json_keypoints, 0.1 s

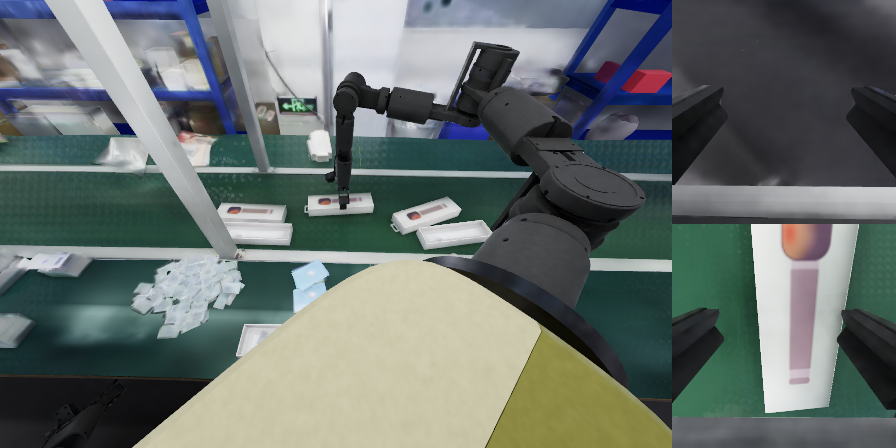R 536 -463 63, 9 -7 -99, 78 -62 11, 75. L 588 402 -173, 72 -1 -69, 2 -100 3, 78. Base. Head -42 49. Camera 101 -42 609, 49 -45 -75, -67 -74 0
{"right": {"points": [525.0, -454.1, 182.3, 498.7, -433.4, 57.6, 572.8, -492.0, 68.5]}, "left": {"points": [501.0, 402.4, -90.6, 589.0, 353.0, -171.8, 586.8, 450.5, -174.8]}, "base": [0.0, 0.0, 0.000], "head": [-0.740, 0.850]}

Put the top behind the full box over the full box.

{"right": {"points": [524.8, -471.5, 183.8, 497.7, -450.4, 58.9, 573.6, -510.6, 70.3]}, "left": {"points": [501.1, 402.3, -90.4, 589.1, 353.0, -171.8, 586.9, 450.5, -174.7]}, "base": [0.0, 0.0, -0.001], "head": [-0.739, 0.849]}
